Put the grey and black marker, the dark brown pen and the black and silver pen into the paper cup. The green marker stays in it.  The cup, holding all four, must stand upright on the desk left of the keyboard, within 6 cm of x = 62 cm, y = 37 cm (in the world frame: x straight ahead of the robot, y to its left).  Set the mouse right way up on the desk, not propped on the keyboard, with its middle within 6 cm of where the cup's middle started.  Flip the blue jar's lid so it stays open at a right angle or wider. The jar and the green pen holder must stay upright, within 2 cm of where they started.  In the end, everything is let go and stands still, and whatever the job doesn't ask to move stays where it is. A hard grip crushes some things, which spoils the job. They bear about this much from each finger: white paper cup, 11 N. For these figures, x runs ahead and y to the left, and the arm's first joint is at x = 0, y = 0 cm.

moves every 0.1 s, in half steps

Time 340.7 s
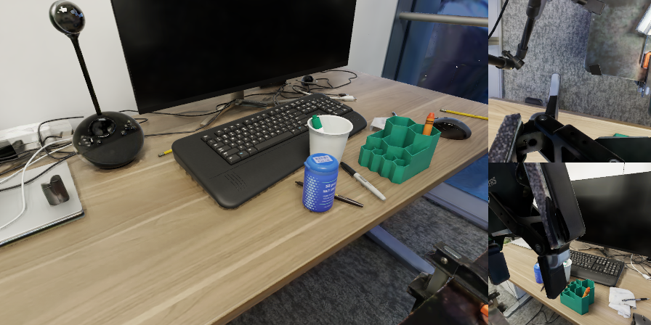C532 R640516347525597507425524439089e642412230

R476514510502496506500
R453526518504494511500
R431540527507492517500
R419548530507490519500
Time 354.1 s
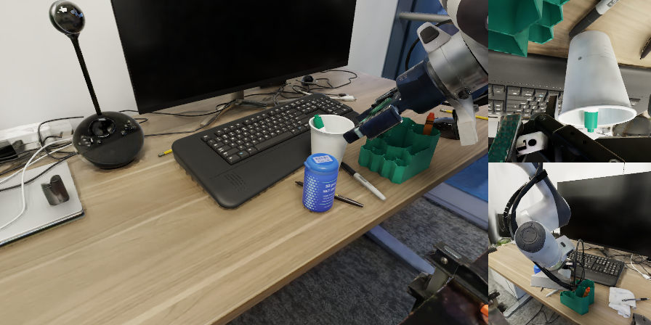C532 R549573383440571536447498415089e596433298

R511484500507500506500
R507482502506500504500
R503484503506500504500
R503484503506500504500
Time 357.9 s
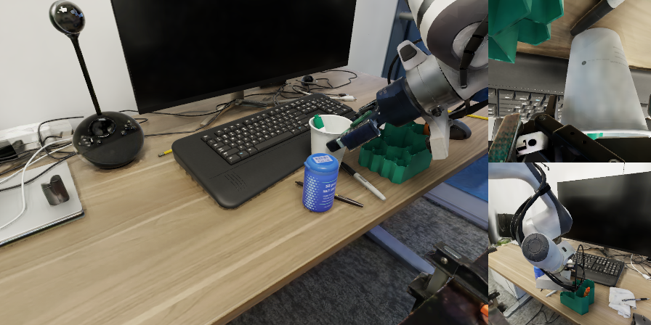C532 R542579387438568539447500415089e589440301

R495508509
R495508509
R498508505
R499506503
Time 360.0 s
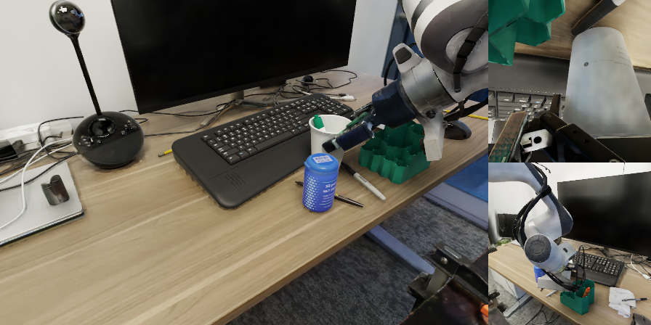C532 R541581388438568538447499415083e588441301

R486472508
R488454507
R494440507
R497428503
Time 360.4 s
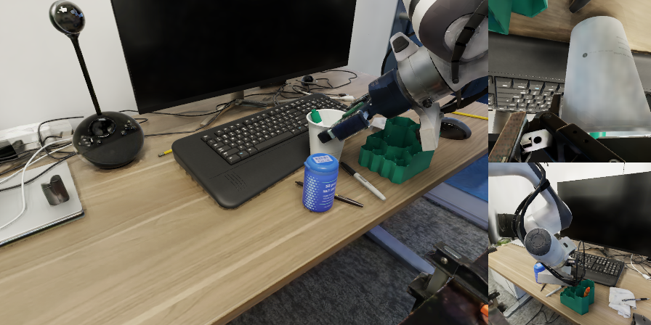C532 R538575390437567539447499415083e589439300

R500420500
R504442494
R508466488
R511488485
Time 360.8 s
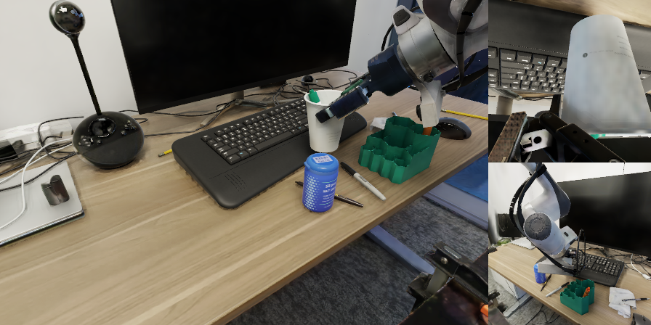C532 R537566392437566540446499416083e591434297

R513500484498498494500
R512504487498498494500
R507500491
R502496495
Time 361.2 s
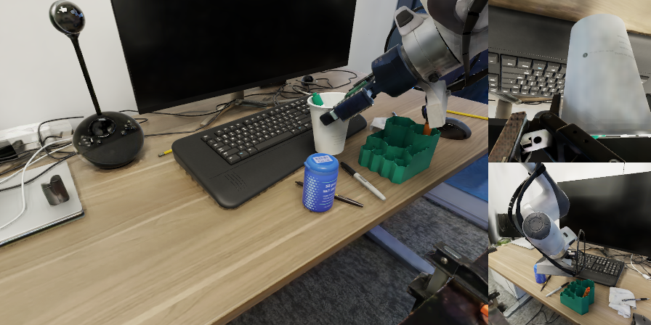C532 R539567390438568539447500415083e592434296

R499494496
R497496497
hold
hold
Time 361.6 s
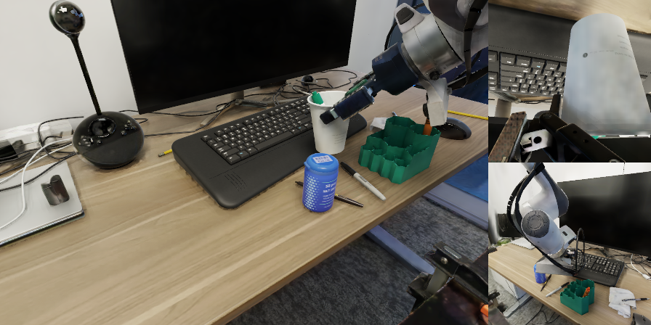C532 R539566390438568538447500415083e592433296

hold
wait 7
R473502491500496500500
R445502481500494500500
R421502473500492500500
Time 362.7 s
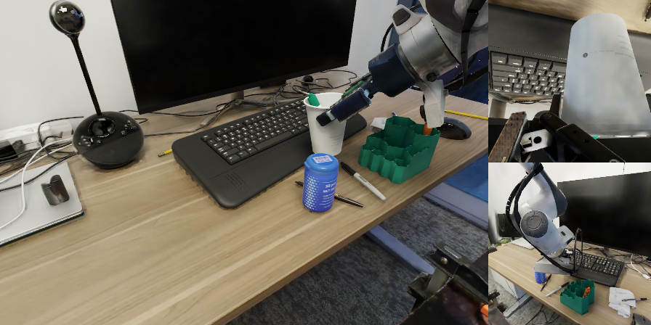C532 R535566387437568537449499414083e591433295

R407500470500490500500
R402500470502490499500
R405504471502490499500
R408510470501492497500
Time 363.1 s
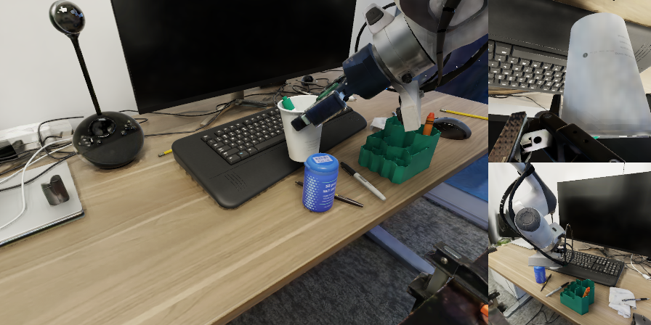C532 R522564380434568532455499411083e588433293

R413514470501492497500
R414516467501494497500
R413516464502494499500
R414516461502494499500
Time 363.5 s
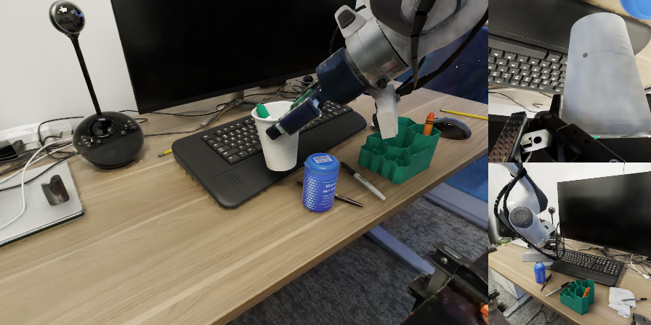C532 R509565373433568528460499408083e585435290

R417516458502492499500
R418516455502492499500
R419516452502492499500
R421516452502494499500
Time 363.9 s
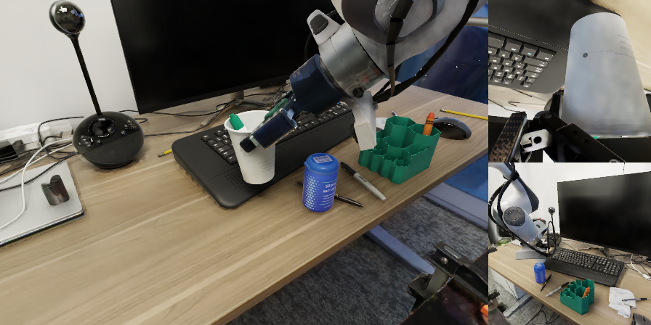C532 R498565363431568524466499406083e581436288

R422518449502494499500
R421518447502492499500
R419518448502492499500
R420518450502492499500
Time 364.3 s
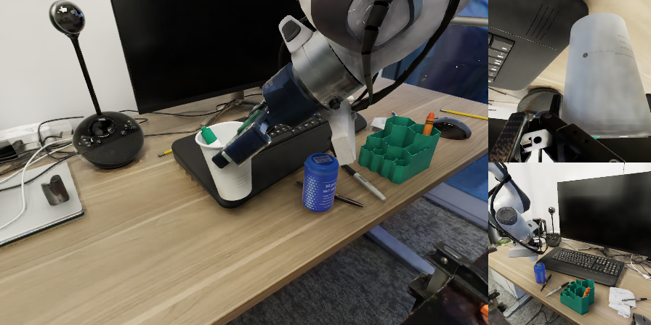C532 R487565353430569520472498404083e577437285

R420518450503492501500
R419518448503494501500
R419520448502494499500
R426524454504494499500
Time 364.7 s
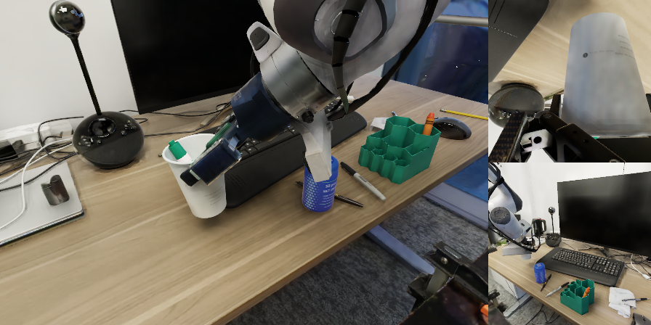C532 R477566343429568516477498403083e574439282

R433530462502494499500
R453528480
R467540494e464538491
R475546503e465542492
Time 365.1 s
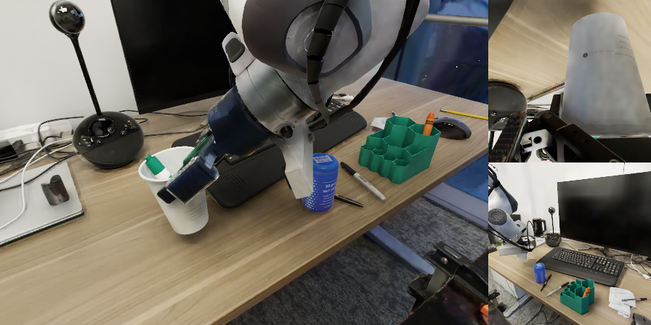C532 R471568338429569513481499402083e571442280

R481542507
R481542507
R482538509
R483536511
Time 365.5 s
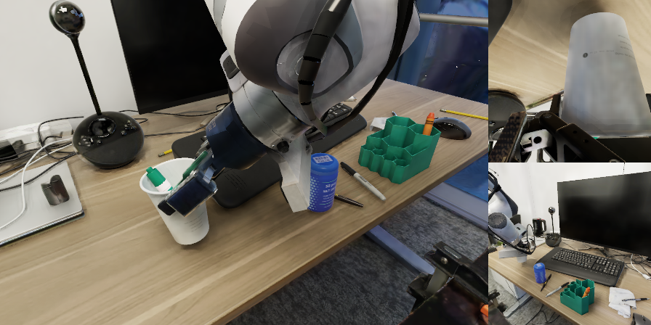C532 R471573337430570514479498402083e569445280

R483534511
R483528511
R483526511504500505500
R485524510506498504500
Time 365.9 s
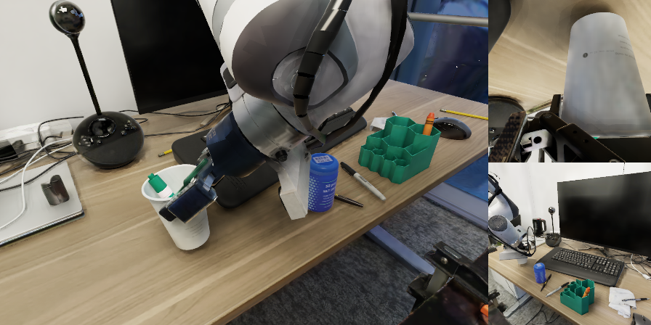C532 R471575337430570514479498402083e567447280

R485526510506498504500
R485526510506498504500
R484522508
R484518508
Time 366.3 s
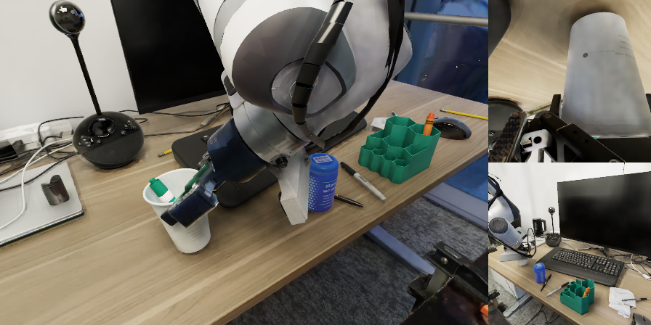C532 R471577337430570514479498402083e567448281

R484514508
R485512510
R485510510
R488510507
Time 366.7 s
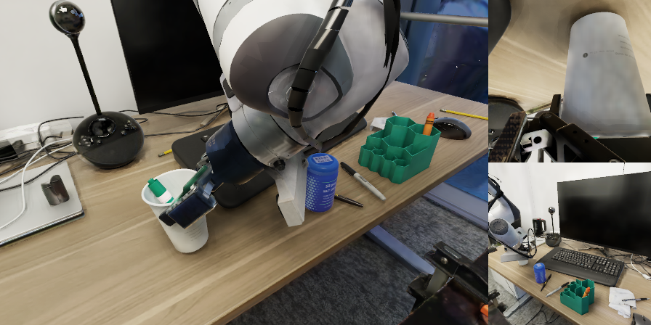C532 R470578338429569515479499402083e566449280

R491510506
R494506502
hold
hold
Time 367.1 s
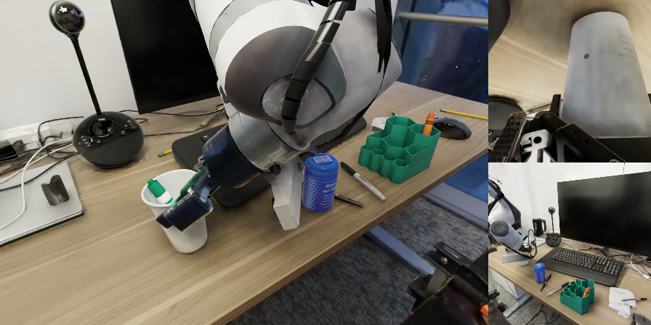C532 R468579339428568515480500402083e565451280

hold
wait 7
R504498499497500499506
R504498499497500499506
R504498499497500499505
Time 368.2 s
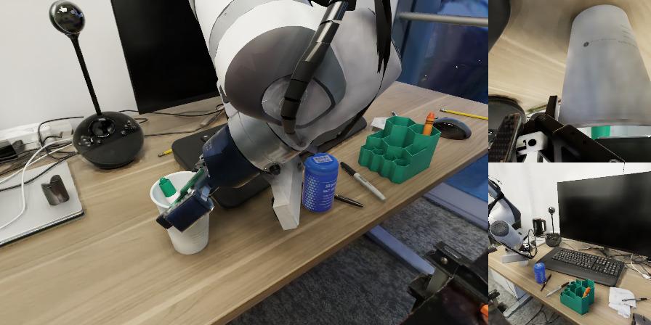C532 R468579339428568515480500402089e565451280

hold
hold
hold
hold
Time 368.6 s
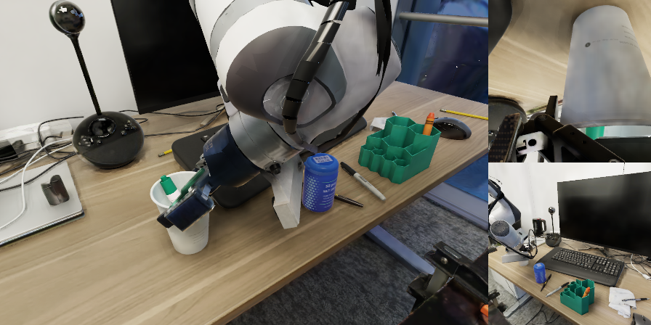C532 R469579339428568515479500402089e565451280

R501498497
R500498496
R501498497
R516498496
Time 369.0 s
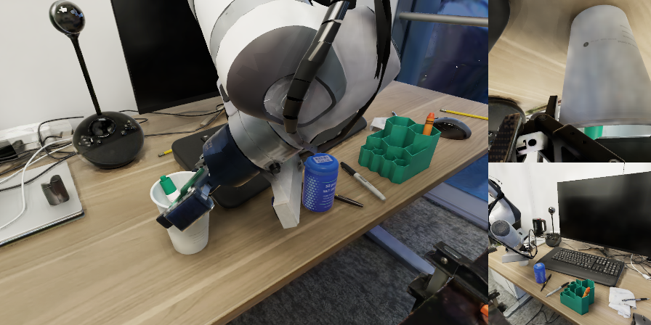C532 R468579339428568514480499402089e565450280

R531500496
R545494495
R554486494
R561464491
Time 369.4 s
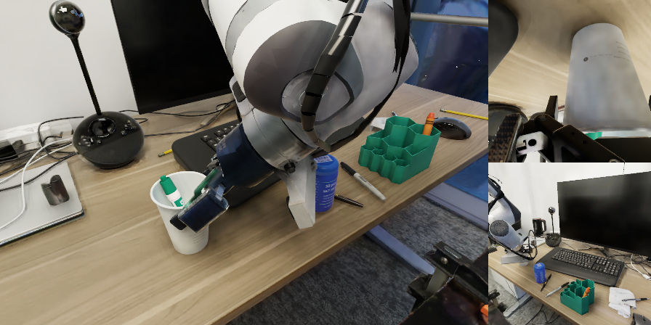C532 R474580338430570514479499402089e567447280

R566442487
R571426485504500505500
R572418482503498507500
R554436485503498507500
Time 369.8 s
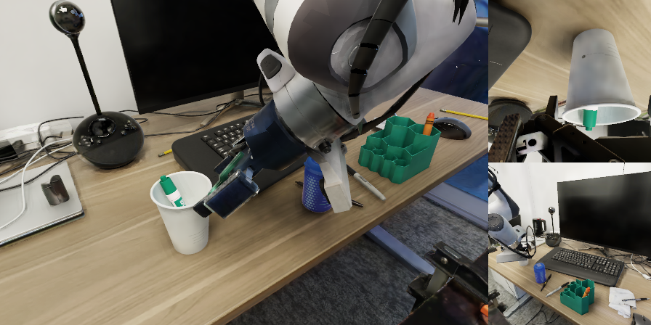C532 R484572336431571514479499402089e573439279

R535458490503498507500e530458477
R517478495502498506500e512480482
R506492498502498506500
hold
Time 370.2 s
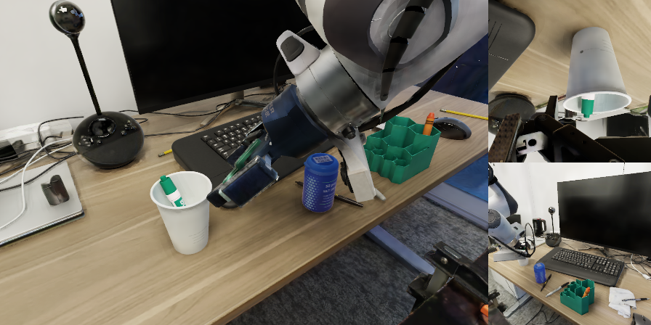C532 R487568335430570514479498402089e577434277

R495498498
R494496502
R495496504
R497498503
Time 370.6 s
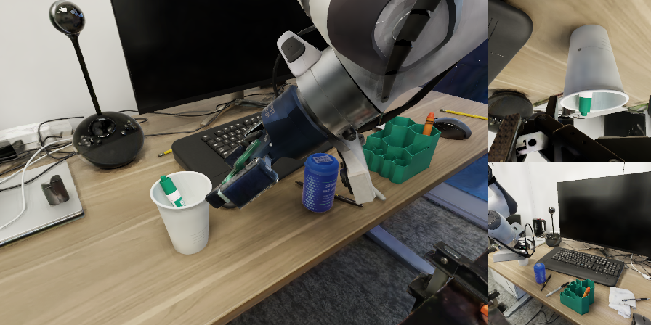C532 R487567335429569514480499402089e576434276

R500500504
hold
hold
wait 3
R526498511496508495500
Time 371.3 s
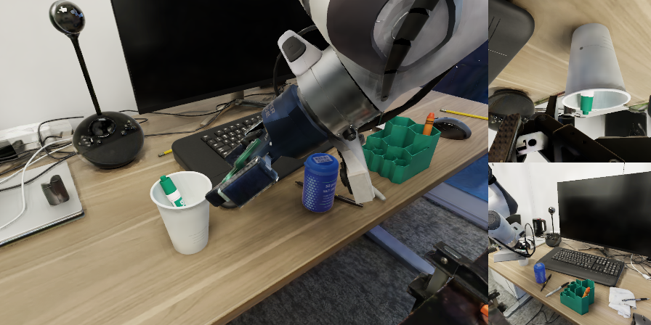C532 R487567336428568515479499402089e577434276

R551496521493516492500
R575492531489524487500
R589484536488530485500
R595478538485530484500
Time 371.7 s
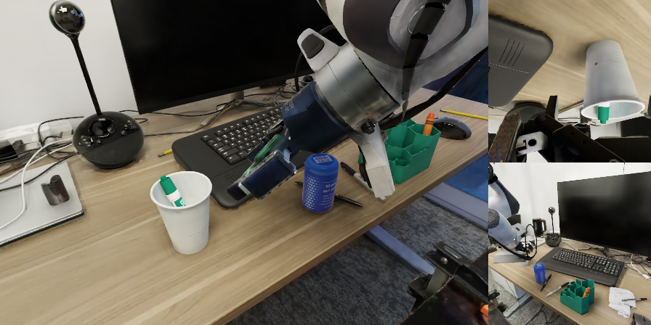C532 R496568340434573519469497405089e579432277

R596474535485530484500
R595474533485530484500
R594476532485530484500
R593478528485528484500
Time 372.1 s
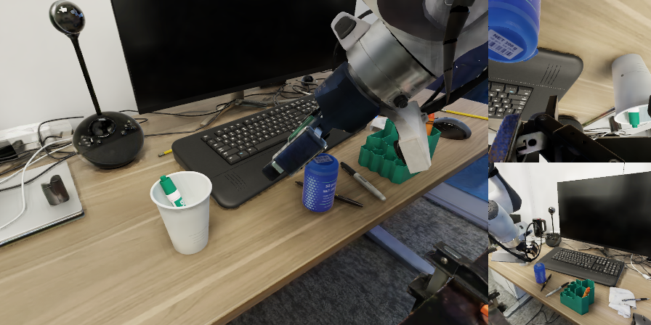C532 R510566346443578524455494411089e583429278

R593478528485528484500
R591478529486528486500
R589478529486528486500
R590478531486530486500
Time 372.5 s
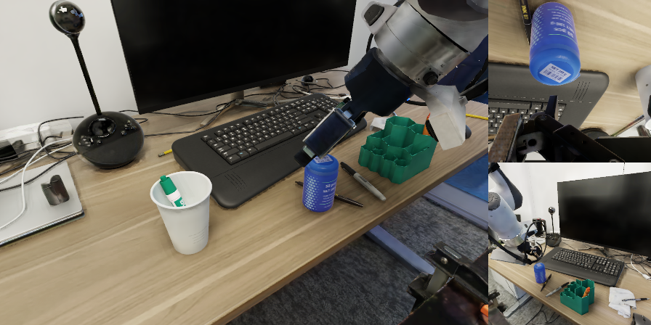C532 R524565351452584525443491418089e588426280

R590476531486530486500
R588476532488530485461
R588474532488530485461
R585478531488530485464
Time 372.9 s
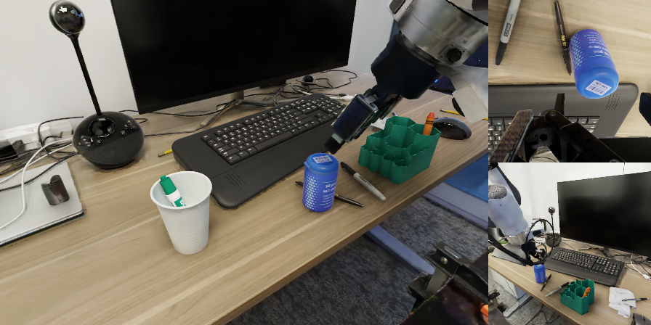C532 R537565356462589525432491428071e593423281

R582480528490530485475
R575488526490532487484
R570496526490532487494
R561506523490532487500
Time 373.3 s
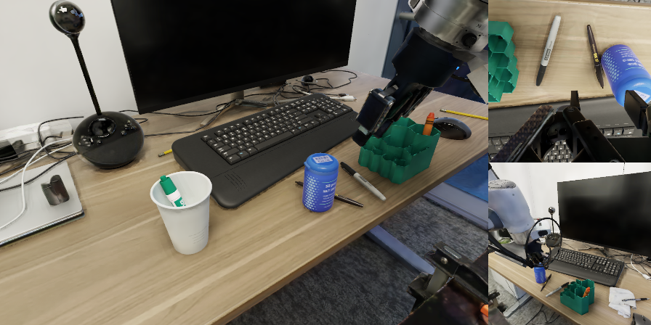C532 R550565361473593523421492439051e596422281

R551516521490530487500
R539530517489530487500
R533542517490530487500
R524556518490528485500
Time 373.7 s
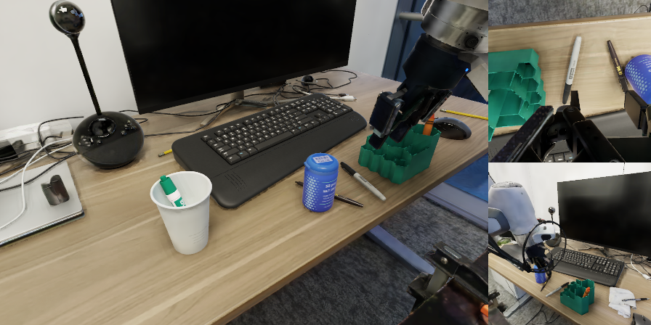C532 R558569362481596521413493452051e593423280

R516560519492526486500
R507554523495522487500
R496546527496518491500
R489538528499514492500
